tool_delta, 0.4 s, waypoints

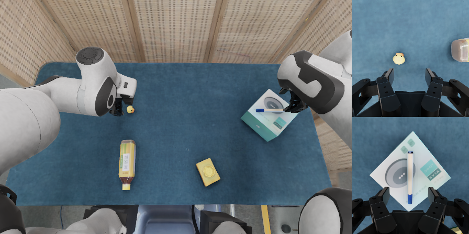R 432 659 317, 0 100 0, 2 0 -100, 66. L -213 727 322, 0 100 1, -12 1 -99, 54. Camera 863, 1 94 35, 100 -1 0

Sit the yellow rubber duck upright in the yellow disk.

R500502484499501501519 L501468548499500500501
